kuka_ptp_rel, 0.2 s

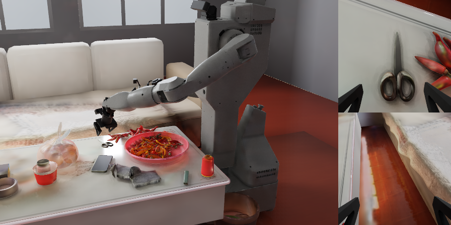R joints 26 -7 -15 125 -16 -36 -8, 458 -390 184, 88 -24 -42, -26 -96 0, 89. L joints 67 14 -94 -60 49 41 27, 680 -121 84, 14 -41 -90, -94 -33 0, 75. Camera 969 1758 886, -32 -88 -34, -94 34 0

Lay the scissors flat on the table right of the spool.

R: GRIP(89.2)
L: PTP_REL {A1 -0.62, A2 -1.64, A3 -0.53, A4 2.50, A5 -0.43, A6 -1.32, A7 0.42}
L: GRIP(40.4)
